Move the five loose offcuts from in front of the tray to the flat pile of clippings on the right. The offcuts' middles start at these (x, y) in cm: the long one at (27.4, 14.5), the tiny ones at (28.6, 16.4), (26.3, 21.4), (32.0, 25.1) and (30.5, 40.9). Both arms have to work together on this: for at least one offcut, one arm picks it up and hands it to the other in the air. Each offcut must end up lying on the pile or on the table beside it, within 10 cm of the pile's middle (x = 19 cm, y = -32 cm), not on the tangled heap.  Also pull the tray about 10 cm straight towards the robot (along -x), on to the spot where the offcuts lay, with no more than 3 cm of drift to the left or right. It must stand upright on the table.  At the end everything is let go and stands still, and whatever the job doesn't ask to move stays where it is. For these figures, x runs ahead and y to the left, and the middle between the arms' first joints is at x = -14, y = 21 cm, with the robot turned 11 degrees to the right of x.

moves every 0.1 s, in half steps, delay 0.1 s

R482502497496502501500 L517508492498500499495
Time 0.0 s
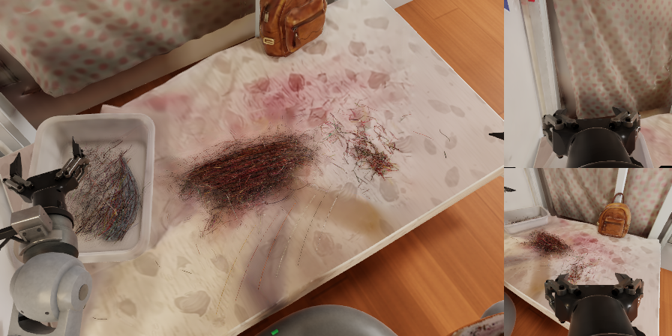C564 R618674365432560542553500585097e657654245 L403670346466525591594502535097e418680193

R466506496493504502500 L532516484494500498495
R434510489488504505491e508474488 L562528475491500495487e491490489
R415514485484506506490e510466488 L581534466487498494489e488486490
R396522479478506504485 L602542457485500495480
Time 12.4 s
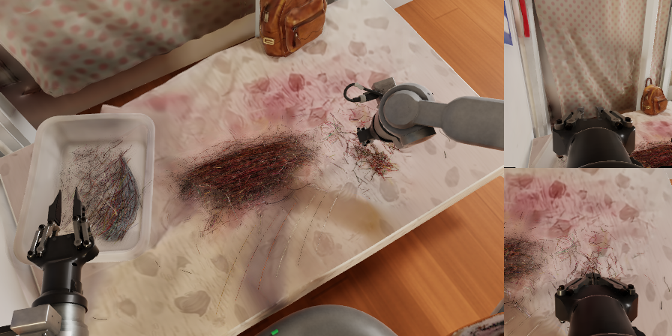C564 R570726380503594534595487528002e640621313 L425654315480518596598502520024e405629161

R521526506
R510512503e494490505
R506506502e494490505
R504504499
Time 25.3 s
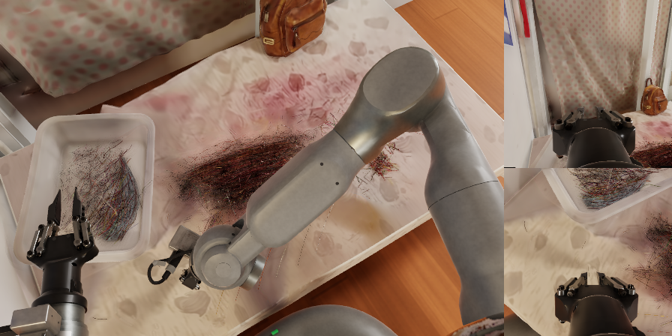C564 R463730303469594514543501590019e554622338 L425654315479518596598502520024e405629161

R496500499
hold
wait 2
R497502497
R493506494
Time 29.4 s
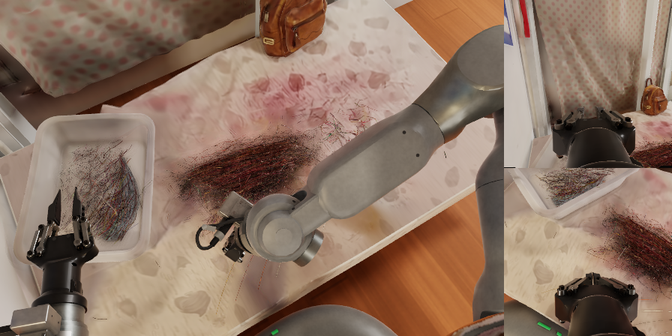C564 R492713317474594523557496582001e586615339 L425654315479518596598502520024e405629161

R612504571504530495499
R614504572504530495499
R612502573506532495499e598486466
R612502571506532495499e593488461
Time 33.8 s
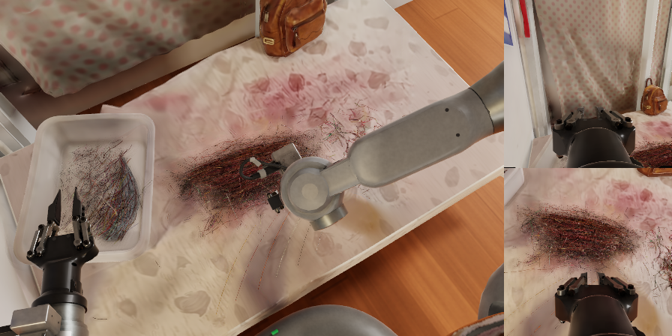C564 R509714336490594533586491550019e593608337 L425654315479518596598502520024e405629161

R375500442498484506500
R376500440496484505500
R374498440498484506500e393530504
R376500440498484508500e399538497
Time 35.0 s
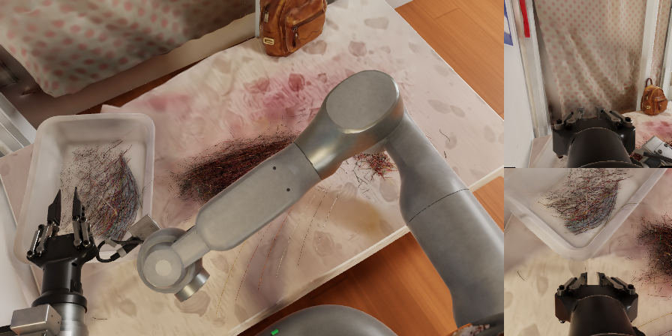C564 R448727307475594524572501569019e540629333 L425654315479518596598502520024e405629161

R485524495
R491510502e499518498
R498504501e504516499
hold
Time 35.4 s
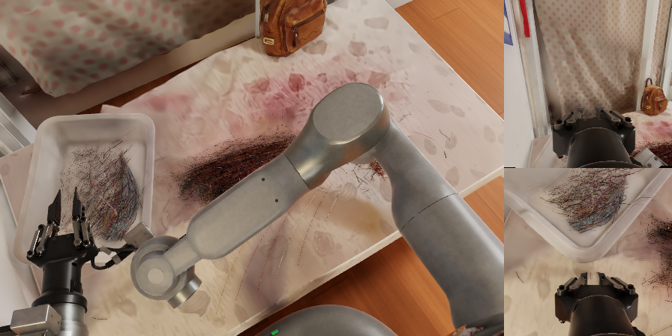C564 R446731306475594524572501569019e537633331 L425654315479518596598502520024e405629161

R499498504
R501498504
R501498504
hold
hold
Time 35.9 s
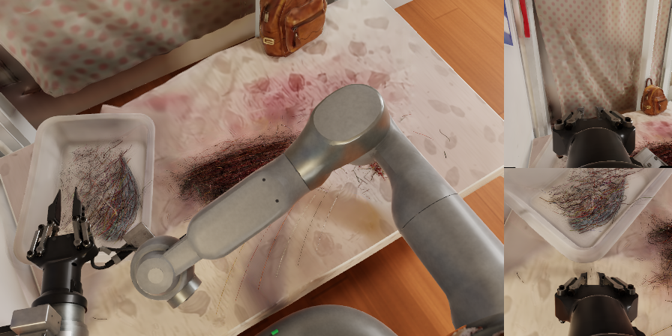C564 R446730307475594525572501569019e537634331 L425654315479518596598502520024e405629161

hold
R498504499
R499508498
R499510498
R497510497
R497510497
R499510498
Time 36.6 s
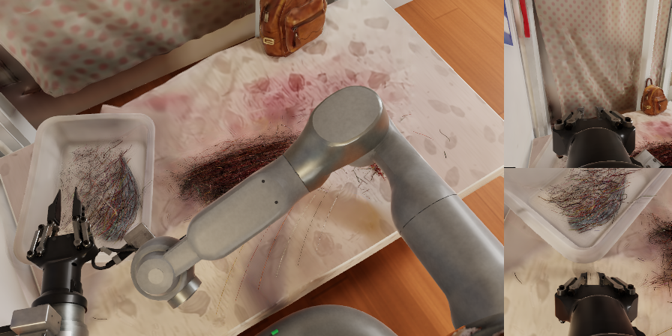C564 R446732307475594525572501569019e537634331 L425654315479518596598502520024e405629161

R499510498
R500500500
R500500500
hold
hold
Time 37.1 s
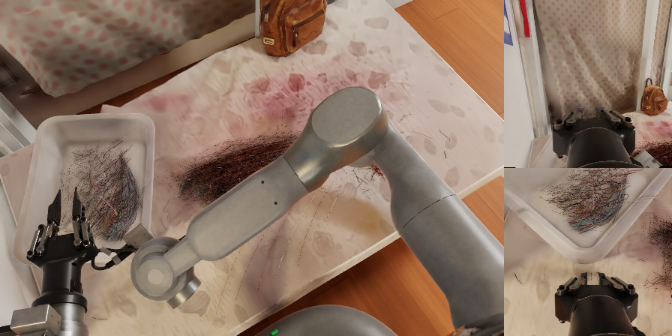C564 R445732307475594525572501569019e537635331 L425654315479518596598502520024e405629161

R500504500
R500506500
R500508500500500500480
R501508498500500500480
R502506499500500500489
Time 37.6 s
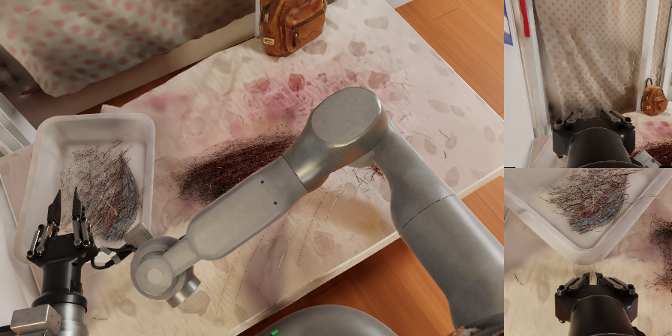C564 R445732307475594525572501569006e537635331 L425654315479518596598502520024e405629161

hold
R504494495
R507484492
R517470486
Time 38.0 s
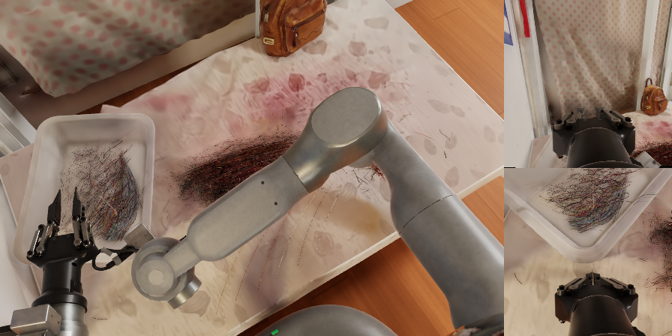C564 R446732307475594525572501569001e537634331 L425654315479518596598502520024e405629161

R524462484
R516476488
R505490497
R499496502
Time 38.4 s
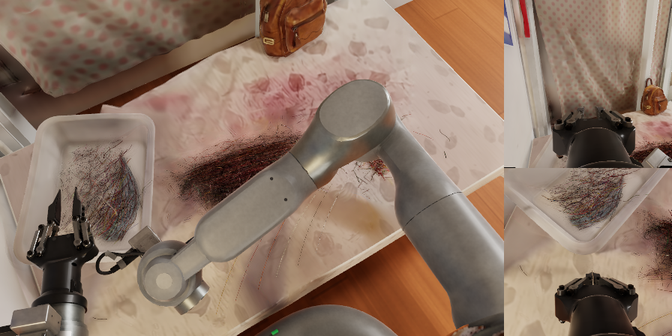C564 R449728304475594525572501569001e539632332 L425654315479518596598502520024e405629161

R499496502
R500496500
R500496500
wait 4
R512486503
R523470507
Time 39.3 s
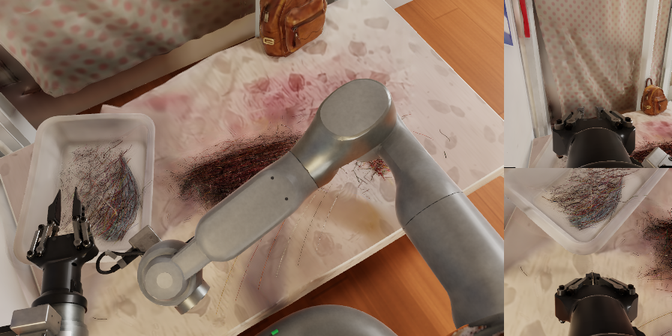C564 R450727304475594525572501569001e540631333 L425654315479518596598502520024e405629161

R545450516
R565440521500502500499
R593448538502508499499
R610460550503512497499
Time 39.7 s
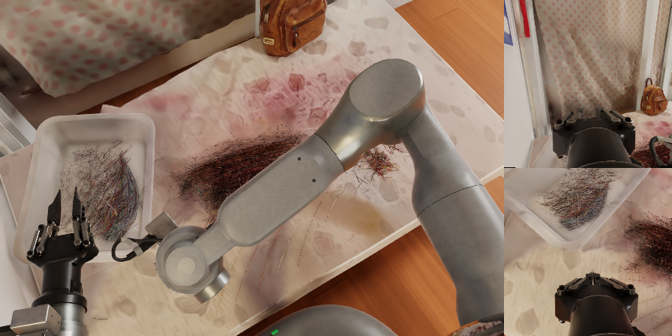C564 R460717308476594526573501568001e550626337 L425654315479518596598502520024e405629161

R623482557502516494499
R624496562504520495499
R627504563504520493499e603464506
R625504562502520492499e602460499
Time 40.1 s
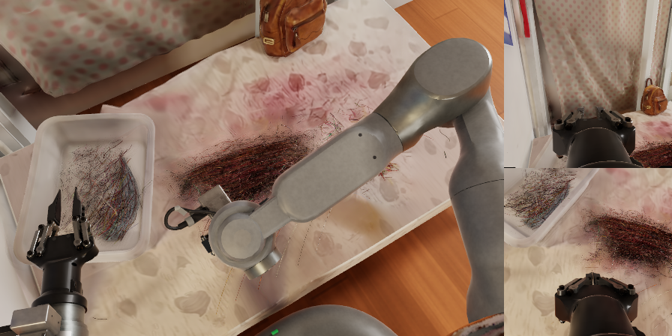C564 R487713321483594531582496557001e574620340 L425654315479518596598502520024e405629161

R625504564502520492499
R625508562502522492499
R624506568504522493499
R621504571504520493499e607476471
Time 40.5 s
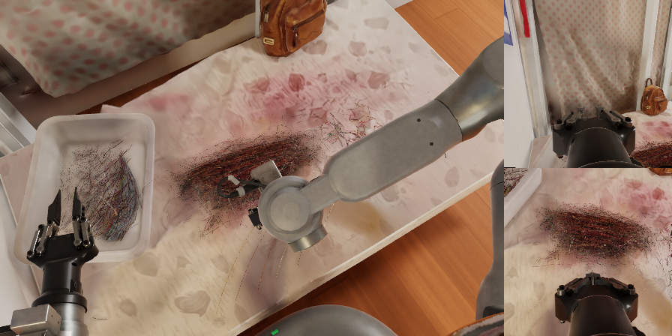C564 R509714332492594534588491546001e592615339 L425654315479518596598502520024e405629161

R617504577504520493499e602474466
R615506582502522492499
R615508582502522494499
R612504587504524495499
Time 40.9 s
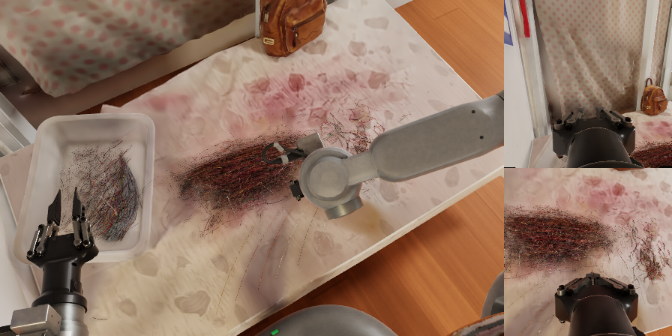C564 R534714350502593538594485532001e614612331 L425654315479518596598502520024e405629161

R613512584504522495499e571498458
R610518585504520495499e559500461
R599540567502516494499
R582556554501512496499
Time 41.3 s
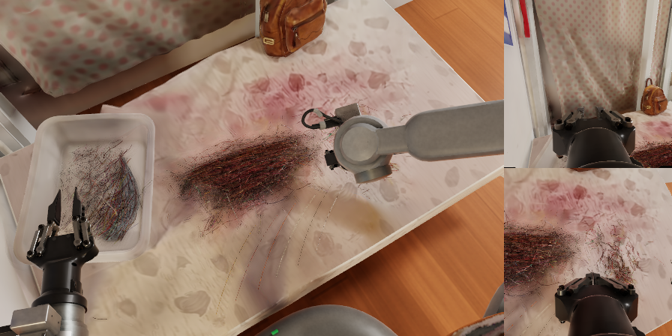C564 R554717366510591540597482518001e626613324 L425654315479518596598502520024e405629161

R559562532499506498499
R544558521
R526542512
R519530506
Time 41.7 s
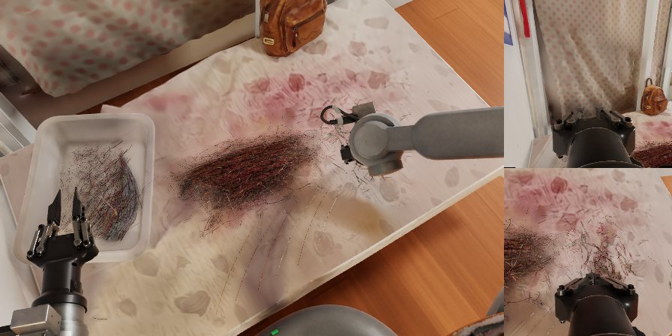C564 R563728371512591539597481516001e630616322 L425654315479518596598502520024e405629161

R509514505
R506508502
hold
hold
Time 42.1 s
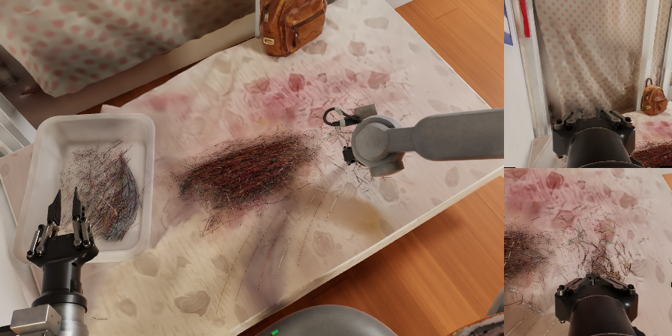C564 R564729372512591539597481516001e630617322 L425654315479518596598502520024e405629161

hold
R502502501501500498519
R500502500501500498519
R500498500500500500515
R500492500500500500505
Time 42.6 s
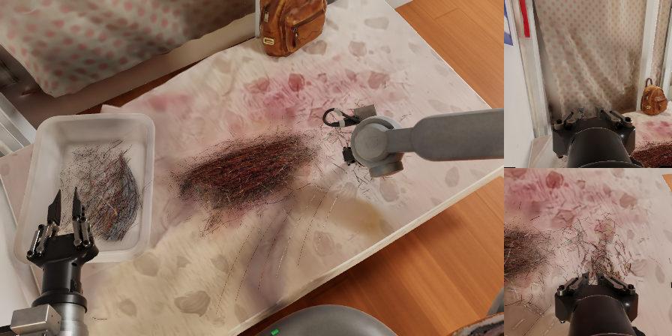C564 R564730372512591539597480516018e630616322 L425654315479518596598502520024e405629161

R495472496
R488454492
R465434479501496502500
R449420468501492504500
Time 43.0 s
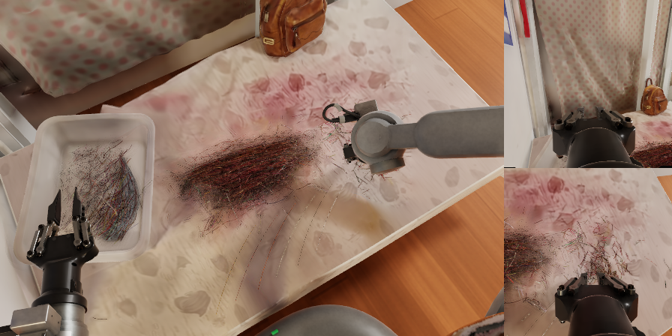C564 R562722370513591539597480516019e630615322 L425654315479518596598502520024e405629161

R416438446503480509500
R395462433507474512500
R385484416505468512500
R383494417507466512500
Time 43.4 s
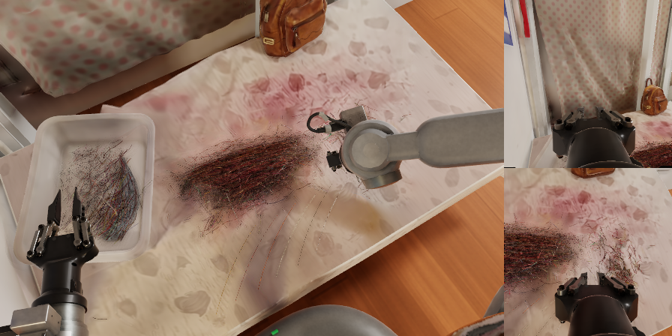C564 R544713358499590543594487530019e626612324 L425654315479518596598502520024e405629161

R386500414506466514500
R386502412504466514500e425486542
R386502414505466512500e412486543
R388502414507466511500
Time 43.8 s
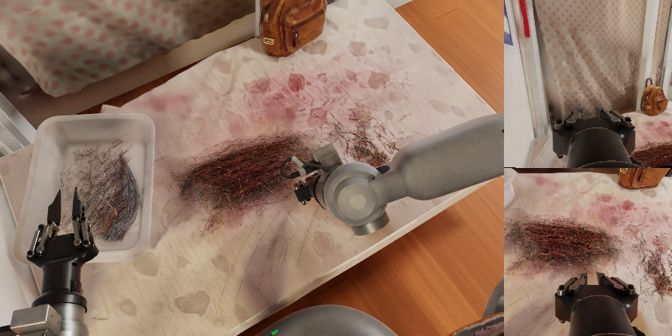C564 R523713344482588545588493548019e615611331 L425654315479518596598502520024e405629161

R386502412505466512500
R384500411504466514500
R386500414506466514500
R387502410507466512500
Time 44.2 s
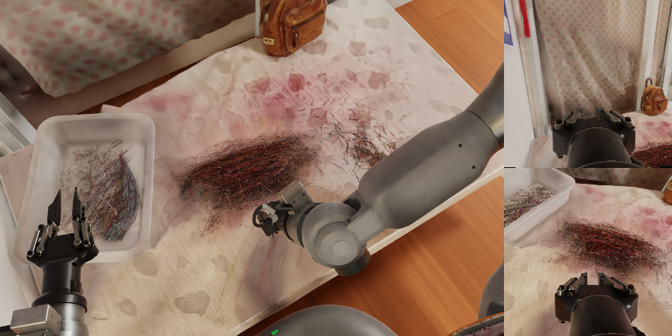C564 R501713329464583543575498566019e596612338 L425654315479518596598502520024e405629161

R387500410505468512500
R387500416505468512500
R385500418506468514500
R387500416506468514500
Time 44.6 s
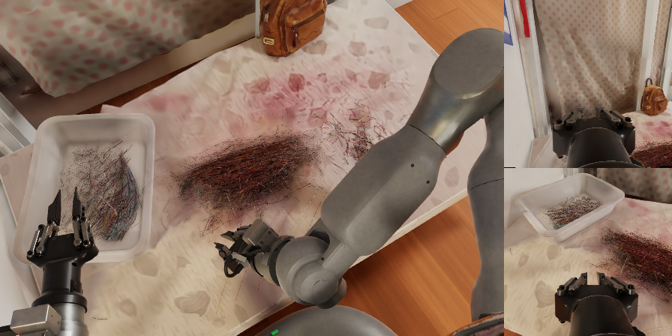C564 R475713310445576535556502583019e572617340 L425654315479518596598502520024e405629161

R385502416507468512500
R384502422507470512500
R380506425505470512500e418546482
R381506429505470512500e429552479
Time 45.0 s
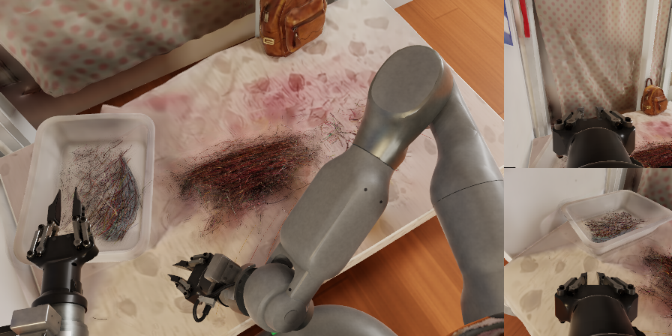C564 R451714294432569524535502593019e553623337 L425654315479518596598502520024e405629161

R381514436505476512500
R381522437505478510500
R399542447504482507500
R418556461503488505500e448566466
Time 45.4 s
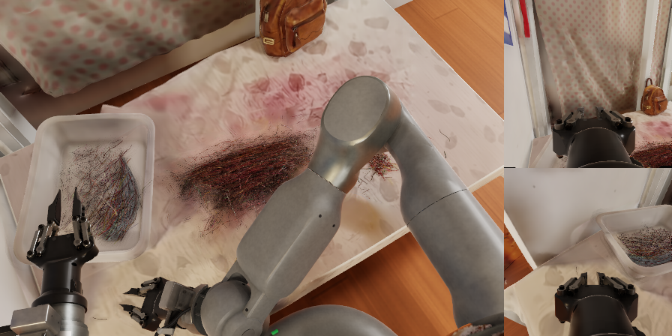C564 R431717284424563515521502598019e540631333 L425654315479518596598502520024e405629161

R445562475e465568471
R458554486
R473534492
R483524493
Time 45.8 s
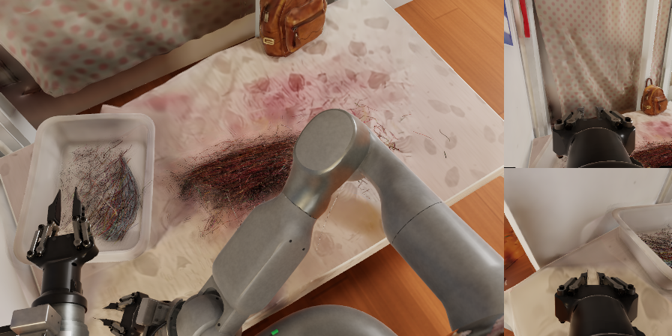C564 R420729279423562513518501598019e533642327 L425654315479518596598502520024e405629161

R491510495
R497504497
hold
hold
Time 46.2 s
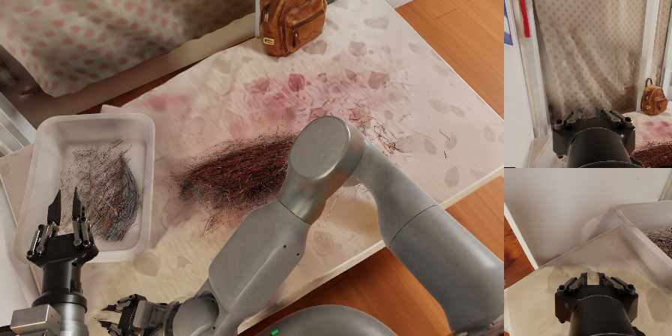C564 R419731279423562513518501598019e531644326 L425654315479518596598502520024e405629161

hold
R497502495
R496504493
R496504493
R496506499
R498508501
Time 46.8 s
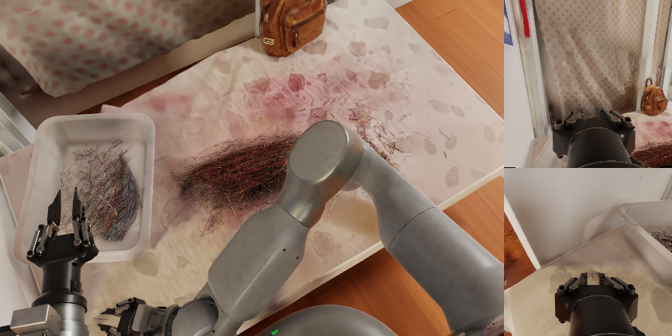C564 R418732277423562513517501598019e531646325 L425654315479518596598502520024e405629161

R499508502
R502512501
R500500500
R500500500500500500500
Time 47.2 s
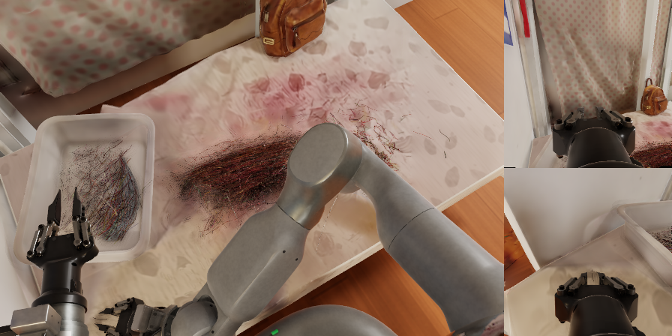C564 R417732277422561513517501598019e532647325 L425654315479518596598502520024e405629161

hold
hold
R502504501
R502506501
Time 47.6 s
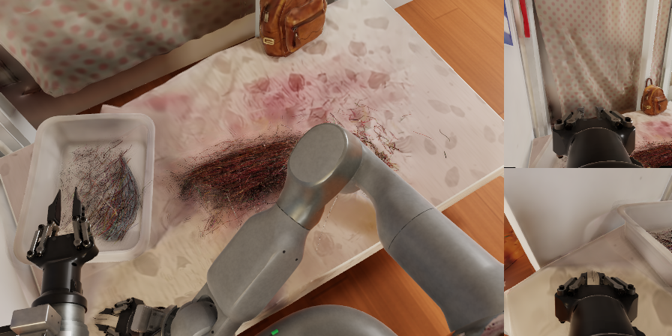C564 R417732277422561513517501598019e532647325 L425654315479518596598502520024e405629161

R502508501500500500480
R502508501500500500480
R502506499501500498489
R502504499
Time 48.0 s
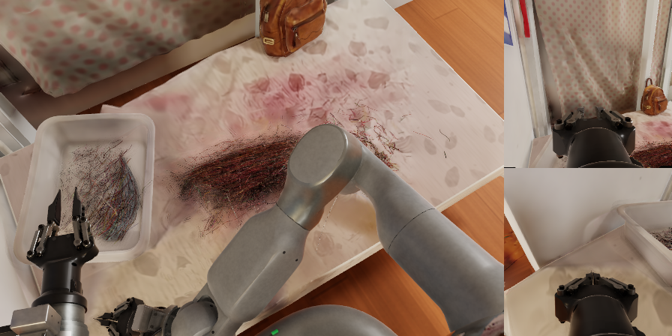C564 R417732278422561513517501598001e532648325 L425654315479518596598502520024e405629161

R502494499
R504484499
R506468502
R506454508
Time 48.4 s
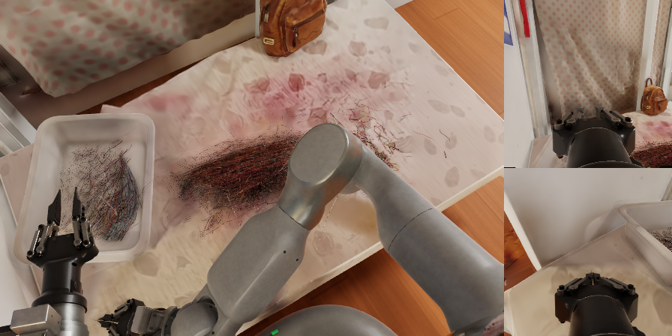C564 R418731277422562513517501599001e532647325 L425654315479518596598502520024e405629161

R505468506
R501486502
hold
R499498504
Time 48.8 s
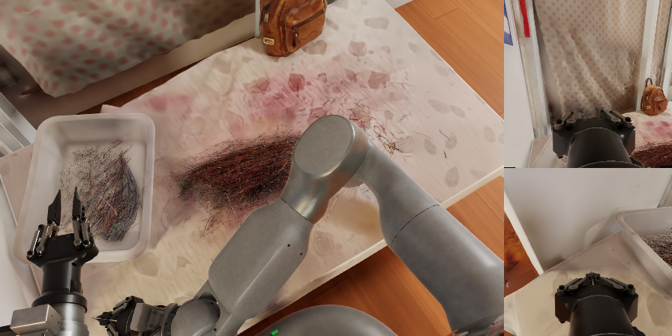C564 R418726278422561513517501599001e534644327 L425654315479518596598502520024e405629161

R499498504
R499498504
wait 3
R513484504
R525472507
R548454514
R567442520500502500499
R591448539500510500499
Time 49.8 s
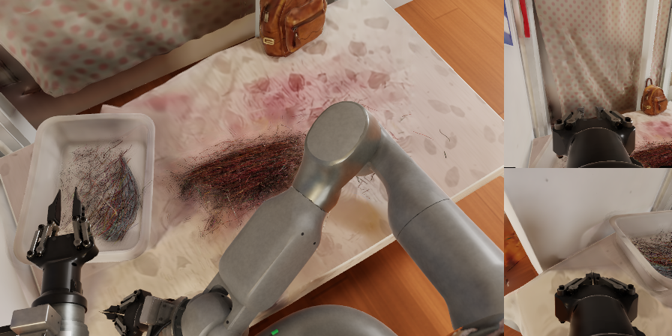C564 R427718281423561515519500598001e541639332 L425654315479518596598502520024e405629161

R609460549500514500499
R618482560501518498499
R619496564501522498499
R618504566501524498499
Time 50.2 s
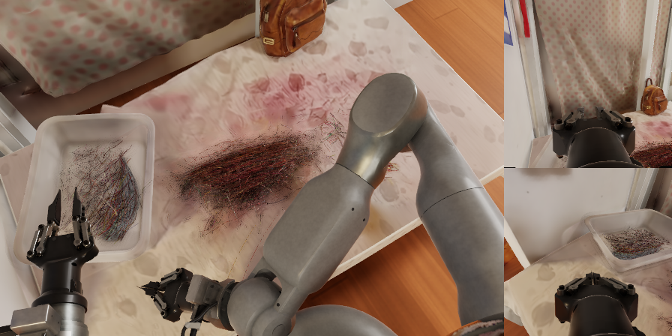C564 R446712292425561524529499596001e555634338 L425654315479518596598502520024e405629161

R618506566502522499499e579470515
R619504569503522497499e582466512
R619506569501522496499
R617506568501524498499
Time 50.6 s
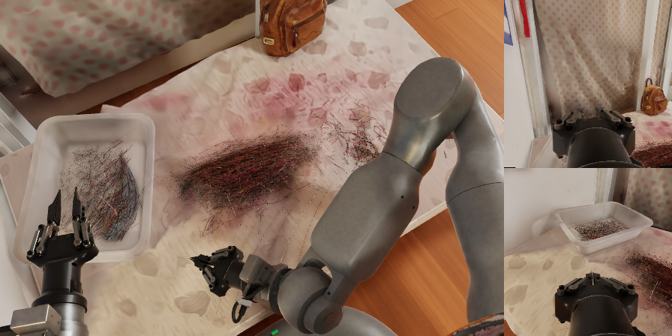C564 R470712306430562537545497589001e572629340 L425654315479518596598502520024e405629161

R621506571503526497499
R621506569501524496499
R619504569501524498499
R621504571501526498499
